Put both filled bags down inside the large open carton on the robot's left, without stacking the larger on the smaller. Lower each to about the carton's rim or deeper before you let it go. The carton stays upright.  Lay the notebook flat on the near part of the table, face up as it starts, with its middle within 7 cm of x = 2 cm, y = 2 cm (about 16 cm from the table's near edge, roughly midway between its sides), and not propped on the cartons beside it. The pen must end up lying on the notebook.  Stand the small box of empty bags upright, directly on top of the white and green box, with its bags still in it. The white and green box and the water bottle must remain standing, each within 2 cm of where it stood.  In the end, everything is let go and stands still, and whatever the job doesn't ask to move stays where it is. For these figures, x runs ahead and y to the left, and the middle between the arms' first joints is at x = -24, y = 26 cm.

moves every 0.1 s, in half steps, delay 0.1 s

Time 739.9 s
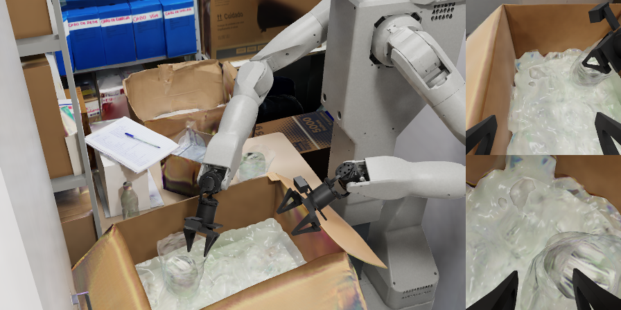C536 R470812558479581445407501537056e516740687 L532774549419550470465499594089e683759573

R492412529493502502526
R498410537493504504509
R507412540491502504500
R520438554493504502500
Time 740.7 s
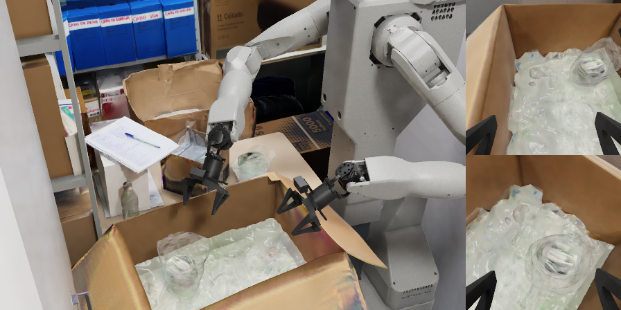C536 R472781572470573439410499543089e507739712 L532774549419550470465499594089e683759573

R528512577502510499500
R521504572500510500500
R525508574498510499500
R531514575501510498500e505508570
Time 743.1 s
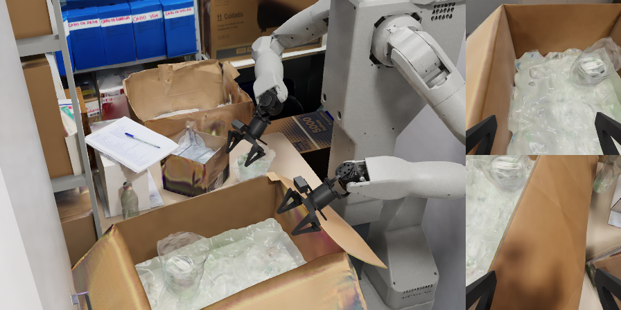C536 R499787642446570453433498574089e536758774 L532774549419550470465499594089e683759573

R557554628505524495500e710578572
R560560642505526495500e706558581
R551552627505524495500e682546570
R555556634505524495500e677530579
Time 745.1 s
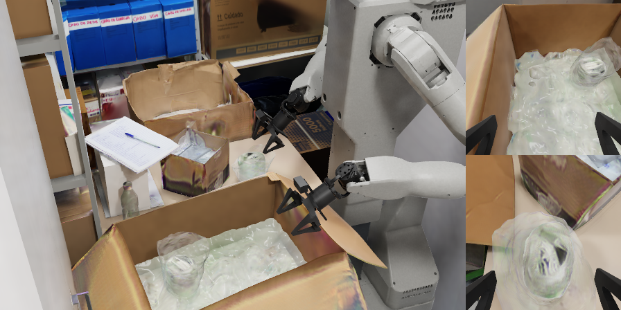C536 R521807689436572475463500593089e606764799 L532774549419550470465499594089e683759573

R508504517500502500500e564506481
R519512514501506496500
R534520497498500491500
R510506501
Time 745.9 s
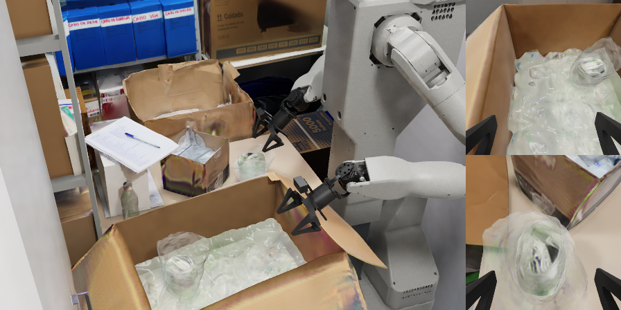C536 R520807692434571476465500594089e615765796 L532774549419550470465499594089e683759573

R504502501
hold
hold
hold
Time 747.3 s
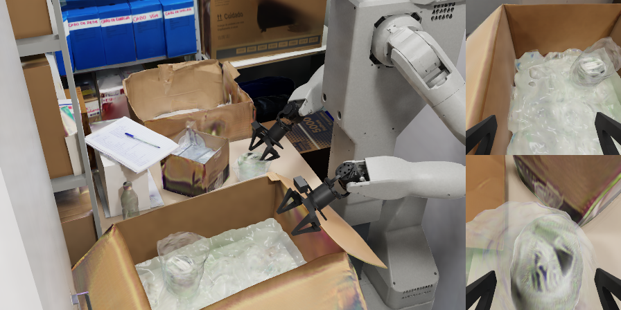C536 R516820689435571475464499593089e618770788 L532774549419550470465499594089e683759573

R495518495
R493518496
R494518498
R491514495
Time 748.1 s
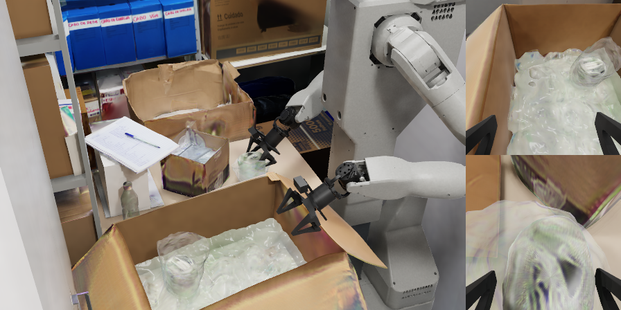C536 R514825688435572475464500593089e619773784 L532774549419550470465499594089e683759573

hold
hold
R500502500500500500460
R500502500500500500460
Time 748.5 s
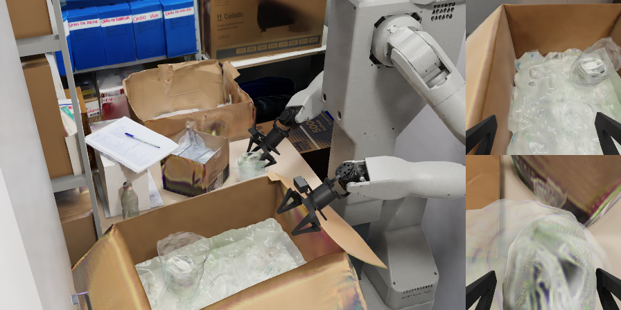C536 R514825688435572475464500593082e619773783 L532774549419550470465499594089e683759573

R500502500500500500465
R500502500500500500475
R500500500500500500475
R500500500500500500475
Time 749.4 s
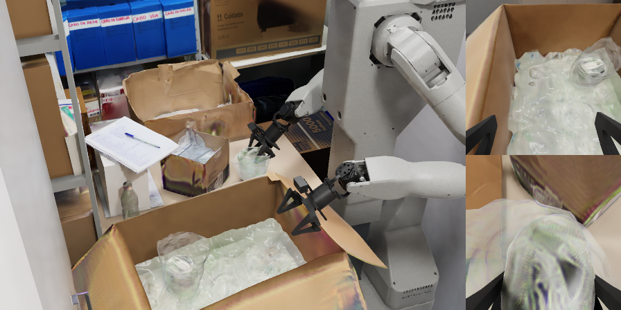C536 R514820688436573476464500593065e619773783 L532774549419550470465499594089e683759573

R485394467495490505490
R474410453494484507490
R460410445495482511490
R454414441495480511490
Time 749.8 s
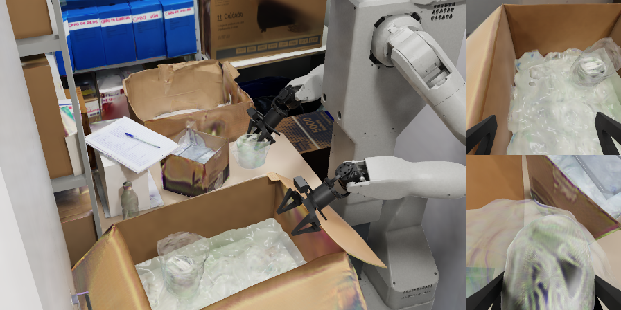C536 R513802684437572471458501591065e616775782 L532774549419550470465499594089e683759573

R455414437495480511490
R457416438495478511490e388506497
R457414438493478510490e376498504
R469438462495486509490e413494506
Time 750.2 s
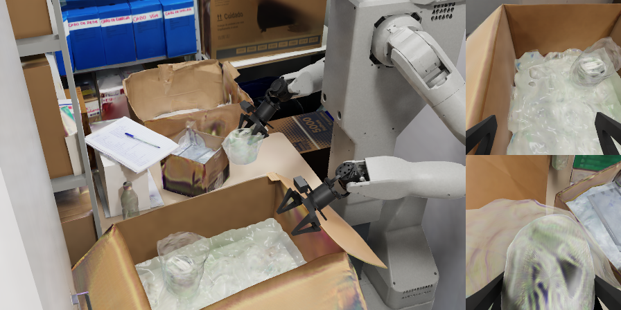C536 R505787670439567458445502583065e600779777 L532774549419550470465499594089e683759573

R476462491500496508490e455494506
R492484500
R506500500
R504500499
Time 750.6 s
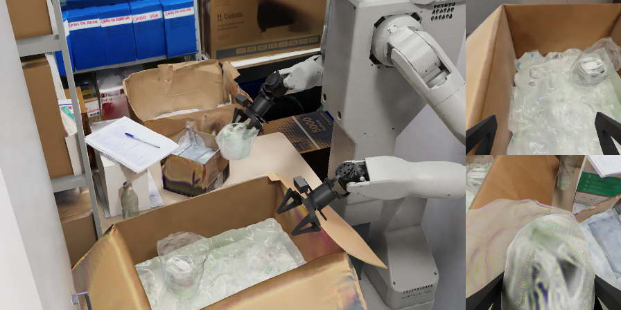C536 R500780667437564455442500581065e589779778 L532774549419550470465499594089e683759573

hold
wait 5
R499496487500492500490
R499490475500486500490
R498482456502478501490e414478517
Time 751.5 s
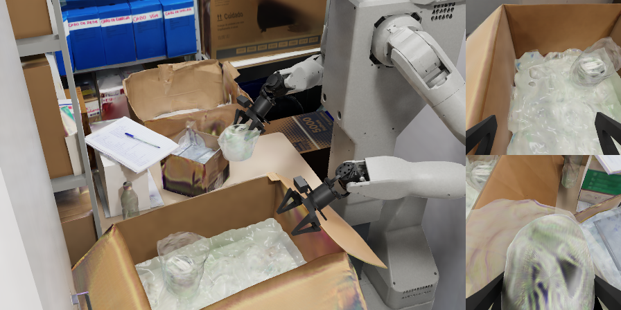C536 R502780665441565453439501579065e588778778 L532774549419550470465499594089e683759573

R485470444501474504490e384470515
R481464434501466504490e368462512
R478460431501464504490e366460502
R480462426501464504490e368458490
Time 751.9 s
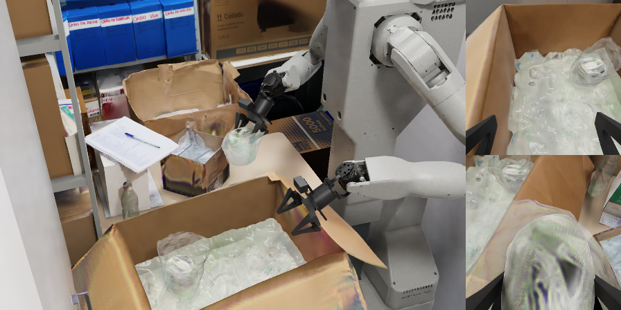C536 R504776655450565443426502567065e573775780 L532774549419550470465499594089e683759573

R481466420501464502490e366456481
R481468413501464502490e368456469
R480468409503466503490e364452459
R479470405504468501490e365450447
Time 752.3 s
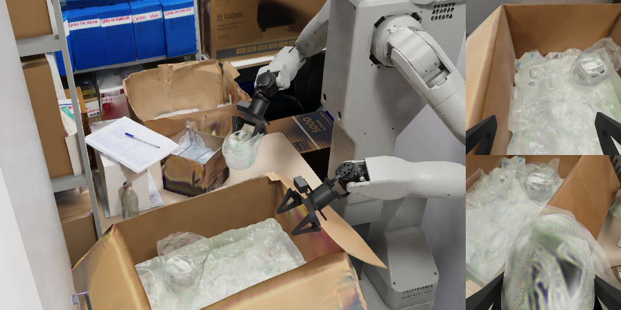C536 R503773644460564435415502553065e556770778 L532774549419550470465499594089e683759573

R479474398506470502490e366448437
R478478394506474500490e369450426
R477482390508478500490e372448416
R481482382506478500490e379450405
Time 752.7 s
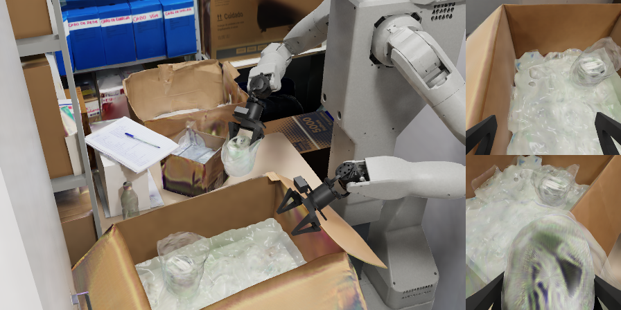C536 R502772634469567433410501543065e541764772 L532774549419550470465499594089e683759573

R482484379508480500490e385450399
R482486381508482500490e393448395
R481486382508484502490e403448394
R483484385506484502490e412448394
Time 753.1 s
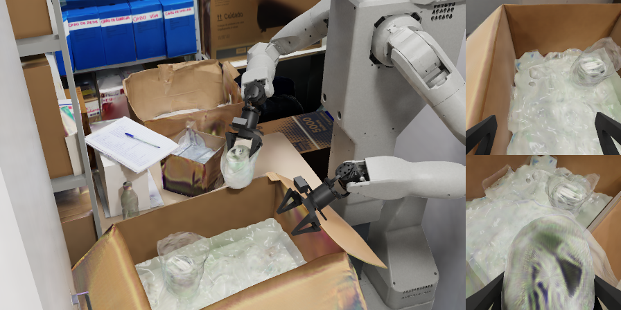C536 R501772619476570433406501534065e527758760 L532774549419550470465499594089e683759573

R486484388506486502490e421448397
R486484396506488502490e432448402
R486480404504488501490e443450409
R487484413502490501490
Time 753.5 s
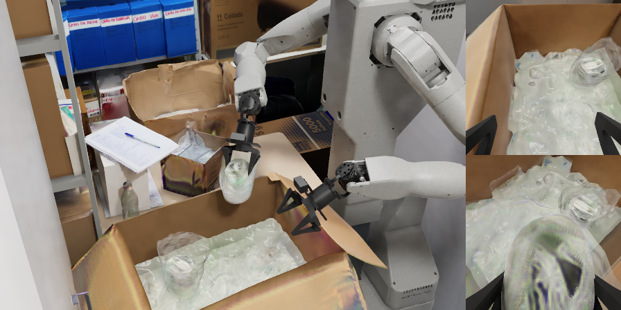C536 R500773602483574435403500525065e515750744 L532774549419550470465499594089e683759573

R487492421502492501490
R492510425504490499490e462450427
R497522429507490498490e462442429
R491528437509492498490e467446432
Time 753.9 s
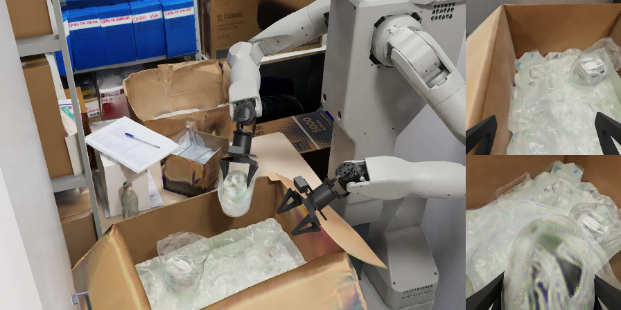C536 R500776588489577437402501518065e509744730 L532774549419550470465499594089e683759573

R480524438505496504490
R488538455504496501490
R499556468504496499490e489474459
R502568484507498498490e490476470
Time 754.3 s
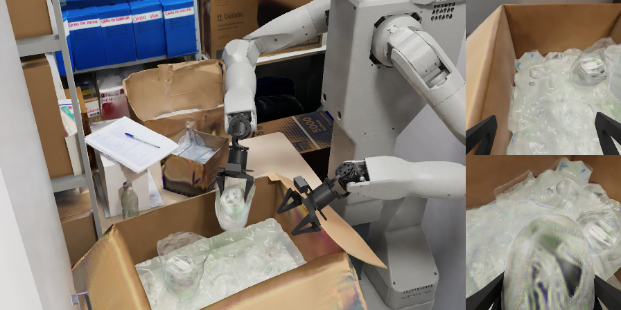C536 R497783579491580440401500515065e505737720 L532774549419550470465499594089e683759573

R496566491506500500490
R488546484501502502490
R493554488504500501490
R504570495
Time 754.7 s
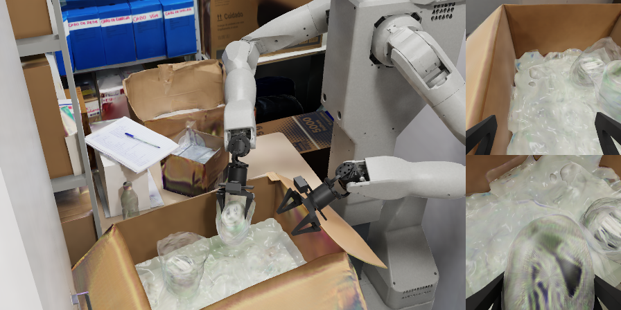C536 R497797578492582444401500514065e505736716 L532774549419550470465499594089e683759573

R502568494504500499490
R502568494504502499490
R502566492504500499490
R502566492504500499490
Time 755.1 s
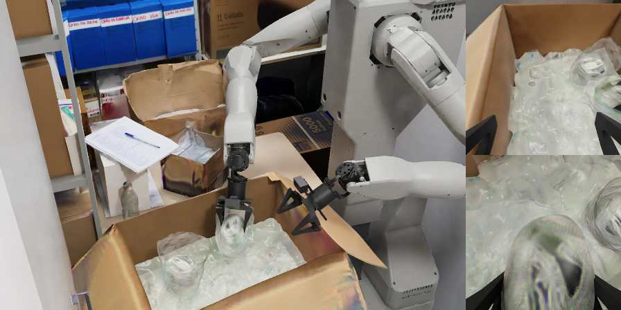C536 R497811578492585448401500514065e507739712 L532774549419550470465499594089e683759573

R502566492504500499490
R502562492504500499490
R502550492e531536480
R503540490502500499490e530536483
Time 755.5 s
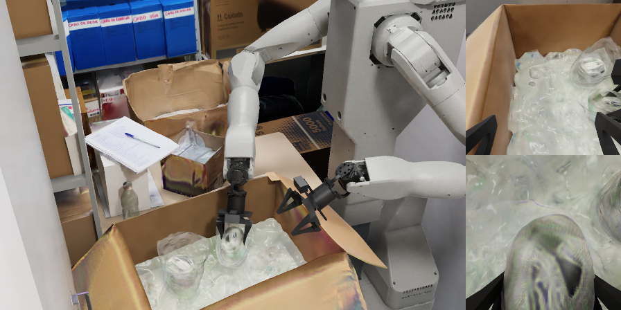C536 R497824578493587451401500514065e511743708 L532774549419550470465499594089e683759573

R506528493
R509526498
R501520496502500501490
R498512493
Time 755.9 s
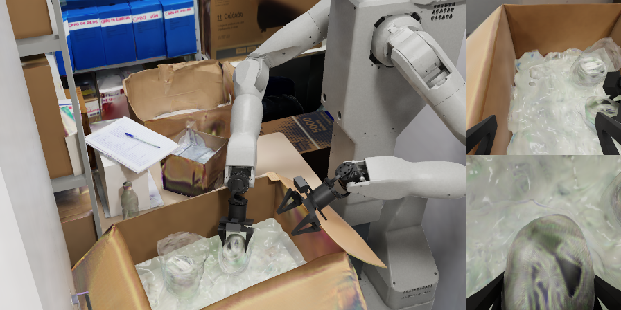C536 R498831579495588453401502514065e515748706 L532774549419550470465499594089e683759573

R498512491e515518490
R500514494e519520493
R499516496502502501490
R509522498
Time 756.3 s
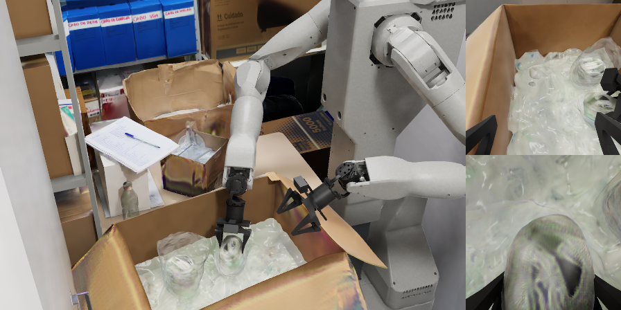C536 R496832578492587452401499514065e516750705 L532774549419550470465499594089e683759573

R508514494
R504504493
R500500494
R499500496
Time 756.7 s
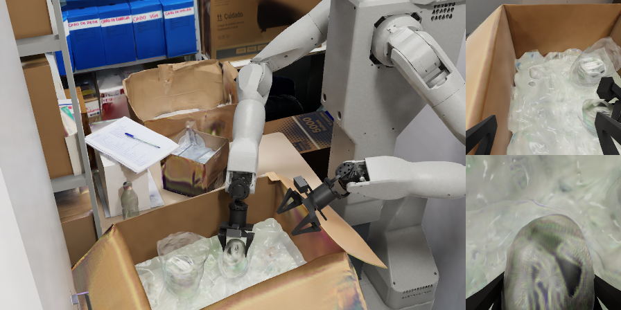C536 R498836578494588454401500514065e518751704 L532774549419550470465499594089e683759573

R499498496
R499498496
R499498496
R499498496
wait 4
R500490500500500500514
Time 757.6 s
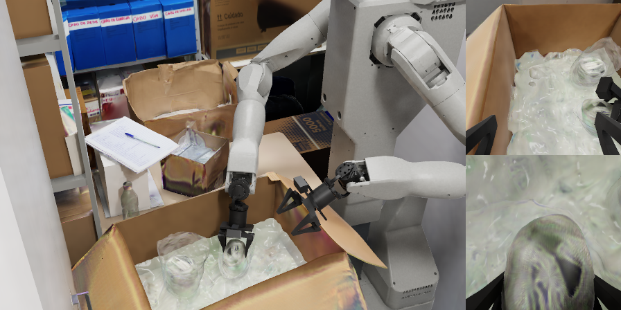C536 R498836578494588453401500514065e518751704 L532774549419550470465499594089e683759573

R499480502498500499514
R498456506498500499512
R500432508496500501500
R494416515494500500500
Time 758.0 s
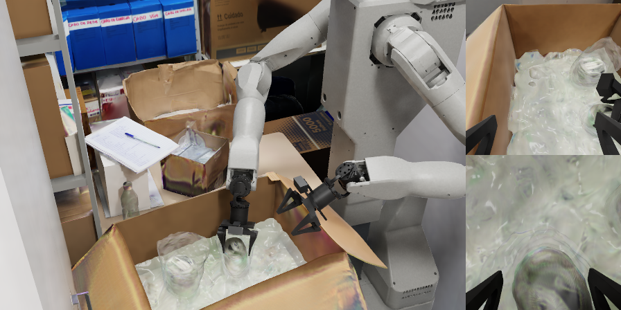C536 R500830576494587451401501513077e517750705 L532774549419550470465499594089e683759573

R488410520495502503500
R490408522495502503500
R497406518494500500500
R501408519494500500500
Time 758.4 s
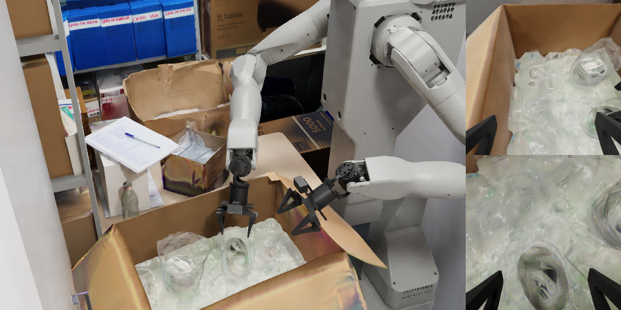C536 R499811578493585447401501514077e512746713 L532774549419550470465499594089e683759573

R496408520495500503500
R491410531495500505500e460446545
R485416539492500506500e456434554
R469428551492498512500
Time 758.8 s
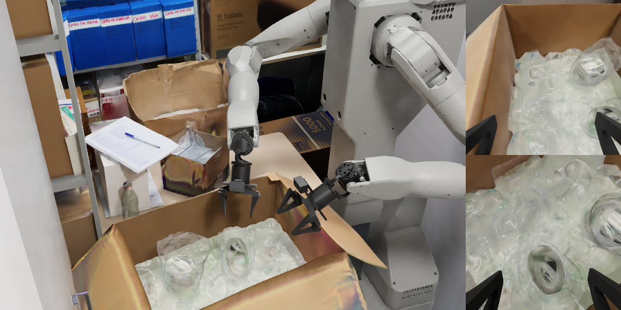C536 R501794581493582443401501513077e507741720 L532774549419550470465499594089e683759573

R454442560491500516500
R460474568494500515500
R463494571494498515500e484462577
R469504574496498513500e489464576
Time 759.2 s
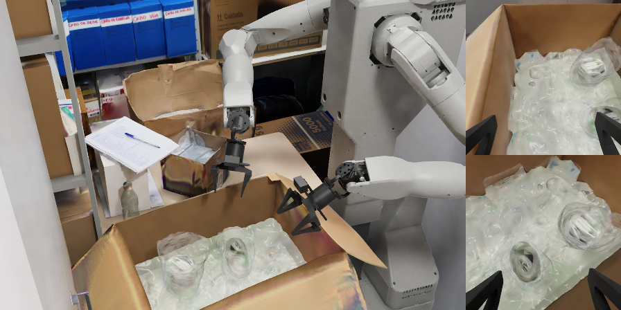C536 R493782590485576437401491512077e502732732 L532774549419550470465499594089e683759573

R465498573496498515500
R454482566493500519500
R458492569493498517500
R467502574496498513500
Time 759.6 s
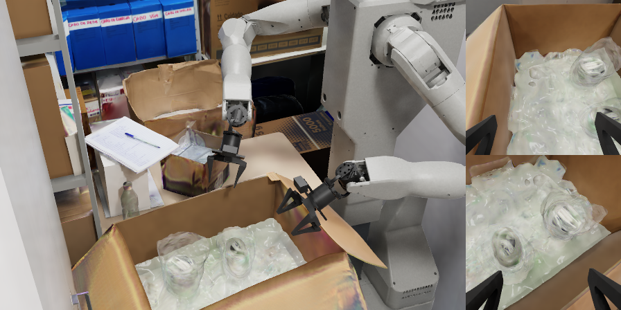C536 R487782602479571433402481511077e501727746 L532774549419550470465499594089e683759573

R465502573496498513500e524510577
R465500571494498515500e530518577
R465504571494500515500
R476518578497500512500
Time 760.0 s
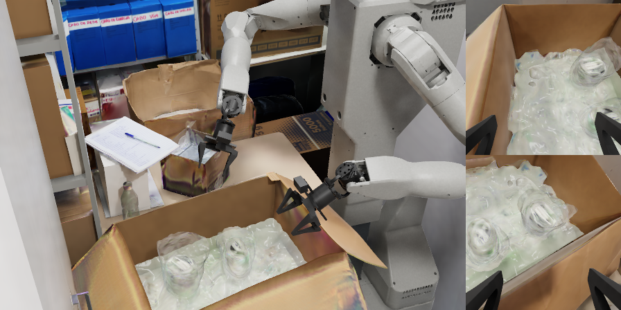C536 R479779614472564429405469510077e504726759 L532774549419550470465499594089e683759573

R470506575494500513500e534508572
R465496571494500515500e538512571
R469506574494500513500
R474516576497498512500
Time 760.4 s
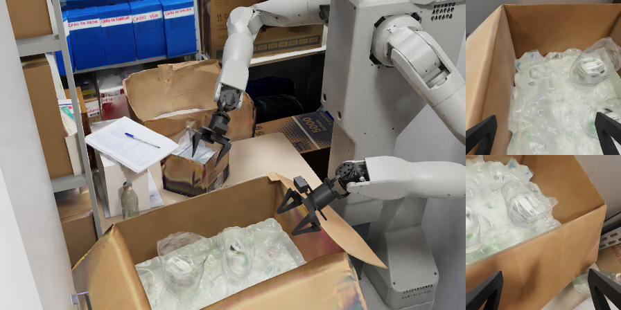C536 R473778626466557425409460510077e510726772 L532774549419550470465499594089e683759573

R469506572496498513500
R465500571496498515500e539502559
R467500572496498515500e542506558
R470508575494500513500
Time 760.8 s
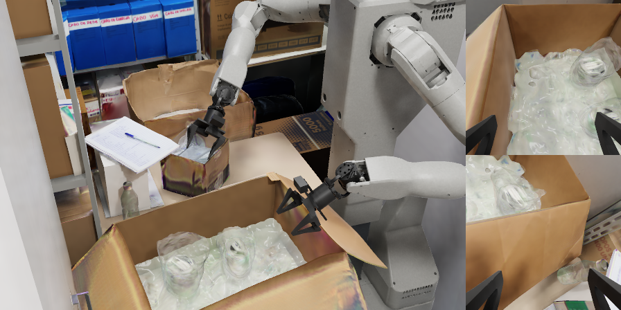C536 R466777638463550422414450509077e515725783 L532774549419550470465499594089e683759573

R478520577497500510500
R470508575496500513500
R467502574494500515500
R467502574494500515500
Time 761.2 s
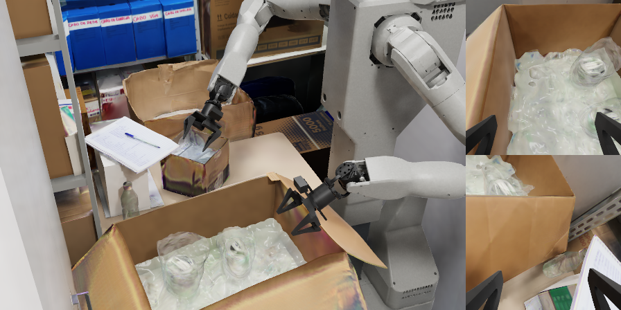C536 R463777650461543419418443510077e521724792 L532774549419550470465499594089e683759573

R462504575496500515500
R466508576496500513500e537498538
R467506574496500513500e536500535
R470510575496500513500
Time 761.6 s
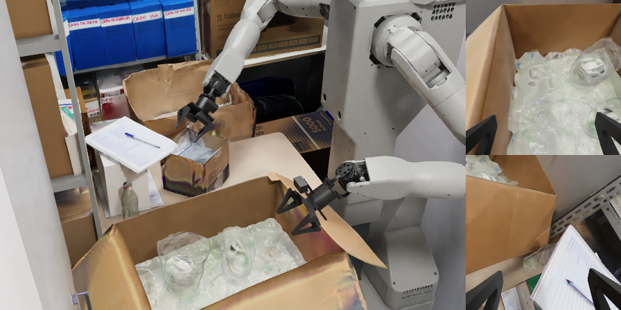C536 R456775662458533416425435512077e527722799 L532774549419550470465499594089e683759573

R472514575496500513500
R465504573496500515500
R465506573498498516500
R465506573499498518500
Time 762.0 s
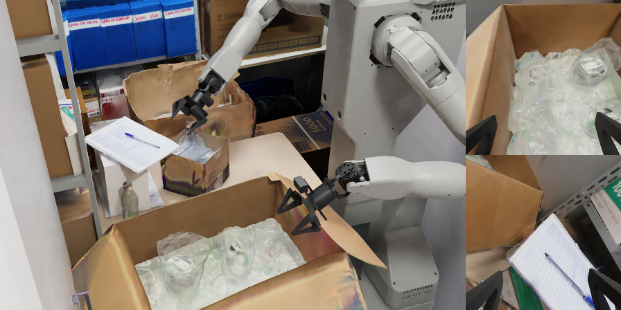C536 R450775674457525413433427513077e531721804 L532774549419550470465499594089e683759573

R465506573498498520500
R465510573500498523500
R465514571502498523500e520508512
R466516569505498526500e516510509
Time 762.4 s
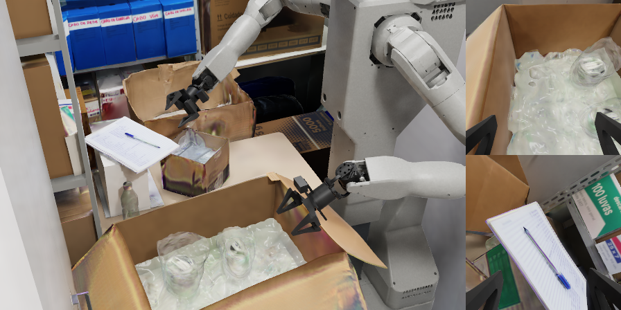C536 R443774685456517412443419513077e533719806 L532774549419550470465499594089e683759573

R468520570504498528500
R471528565510496530500
R465518559511496534500
R465518548513494535500
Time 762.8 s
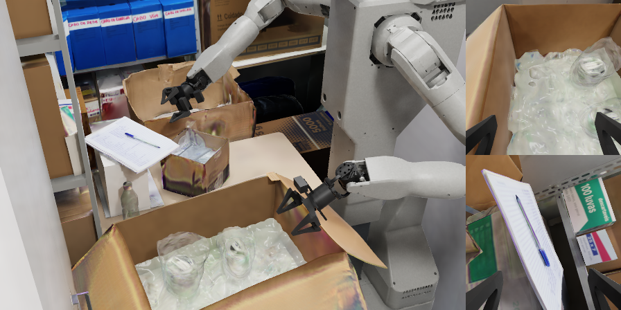C536 R437776697456510411462408509077e535721807 L532774549419550470465499594089e683759573

R467520543514496533500
R467522530514496533500
R470522518510496530500
R476518510507498521500
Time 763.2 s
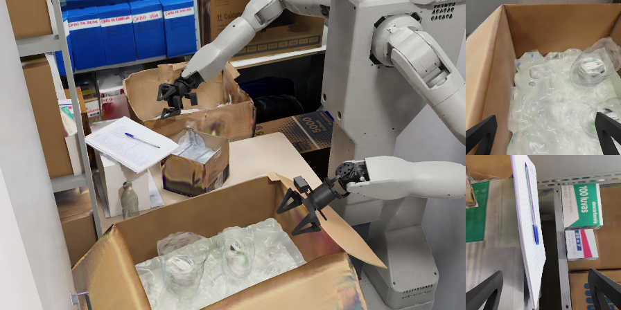C536 R429779707457507410489401497077e534723805 L532774549419550470465499594089e683759573

R484514498504500509500
R489512488
R490510483
R492510483501500502500
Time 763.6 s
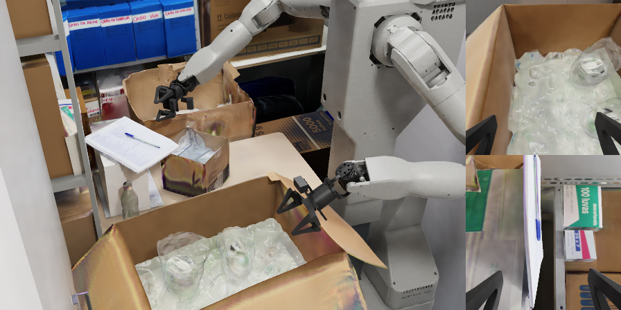C536 R426782706458506410495400495077e532725802 L532774549419550470465499594089e683759573

R493510488
R492510491
R492510491
R494508492501500502500e500516492
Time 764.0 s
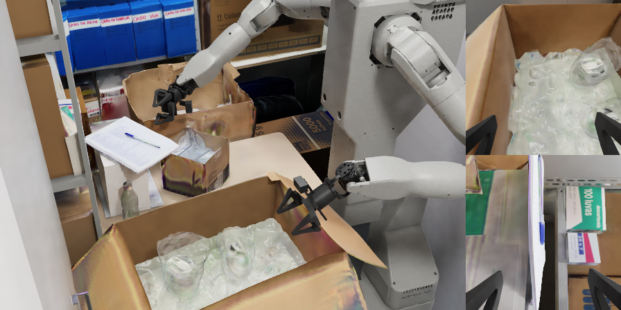C536 R425784704458506410496400495077e530727800 L532774549419550470465499594089e683759573

R497506495e504512495
hold
R505512505
R503510505
